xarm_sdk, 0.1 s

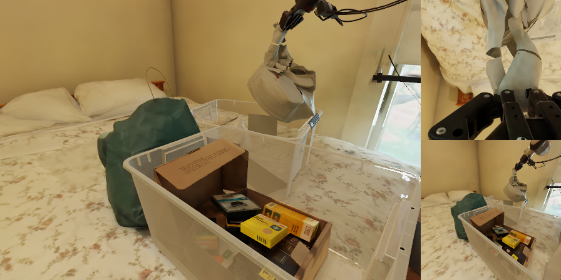R 737 -94 468, 65 4 -76, -5 100 1, 14. Camera 181 766 445, 68 -60 -41, -66 -75 0
arm.set_servo_cartesian([736.9, -94.2, 467.8, 179.2, 40.5, -177.4])
arm.set_gripper_position(133)

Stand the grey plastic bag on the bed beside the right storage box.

arm.set_servo_cartesian([727.8, -110.4, 539.9, 179.1, 40.1, -178.8])
arm.set_gripper_position(3)
